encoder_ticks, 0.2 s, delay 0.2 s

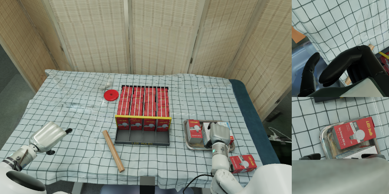R joints -11 -114 40 -110 -58 61 -89, 354 -295 93, 30 29 -91, 93 -32 20, 83, tips -15 77 134, -25 150 140, -30 84 91, -39 83 66, -55 82 58. L joints -28 -60 30 -103 89 93 38, 281 357 168, 21 -7 -98, 84 -49 22, 86, tips 2 73 139, 14 149 148, 20 81 84, 34 84 73, 49 86 63. Camera -44 12 827, 66 -1 -75, 1 -100 2
1924,752,2502,795,1389,2745,1035,83,-15,77,134,-25,150,140,-30,84,91,-39,83,66,-55,82,58,1735,1369,2394,877,3064,3103,2480,86,2,73,139,14,149,148,20,81,84,34,84,73,49,86,63

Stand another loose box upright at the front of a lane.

1947,736,2540,783,1446,2813,1027,78,-15,77,134,-25,150,140,-30,84,91,-39,83,66,-55,82,58,1735,1369,2394,877,3064,3103,2480,89,2,73,138,15,149,148,20,81,84,34,84,73,49,86,63
